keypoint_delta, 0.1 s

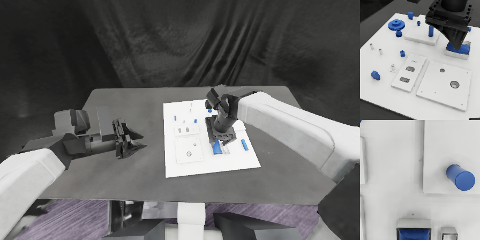R 139 497 198, -2 99 10, 100 1 9, 47. L -153 417 180, 81 43 41, 45 0 -89, 35. Camera 547, -3 84 54, 100 4 0

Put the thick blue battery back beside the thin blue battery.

R494510500509501495500499495 L500500500502500496498500504
